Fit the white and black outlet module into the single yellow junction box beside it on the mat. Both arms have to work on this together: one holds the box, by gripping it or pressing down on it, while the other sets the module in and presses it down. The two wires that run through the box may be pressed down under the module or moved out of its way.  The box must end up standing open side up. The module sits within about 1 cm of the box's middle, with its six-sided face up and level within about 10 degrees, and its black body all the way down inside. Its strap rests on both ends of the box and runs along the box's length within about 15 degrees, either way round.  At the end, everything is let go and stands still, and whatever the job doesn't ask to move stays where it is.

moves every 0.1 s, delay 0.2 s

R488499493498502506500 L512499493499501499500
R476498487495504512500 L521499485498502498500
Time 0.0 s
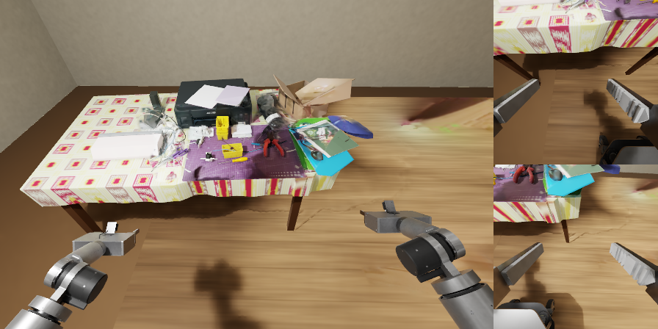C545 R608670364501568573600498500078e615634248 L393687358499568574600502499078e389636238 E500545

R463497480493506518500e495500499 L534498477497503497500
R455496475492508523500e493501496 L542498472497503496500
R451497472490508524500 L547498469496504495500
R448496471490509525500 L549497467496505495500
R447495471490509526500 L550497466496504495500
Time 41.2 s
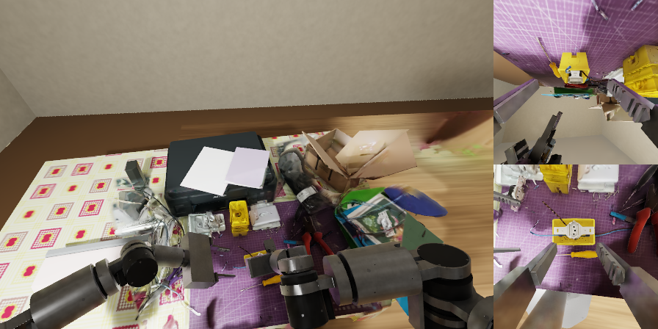C545 R515675326490591541597500523046e586605292 L488687329575564518476500597079e389630268 E500545

done
